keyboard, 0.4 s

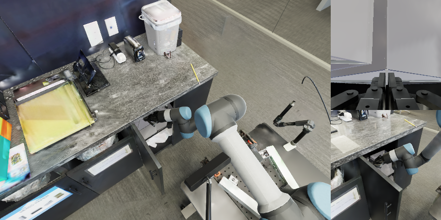R -134 1024 617, -87 47 15, -17 0 -99, 3. Camera 812, -1 83 56, 100 1 0

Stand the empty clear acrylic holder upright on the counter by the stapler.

> d12 r5 s17 q1 x3
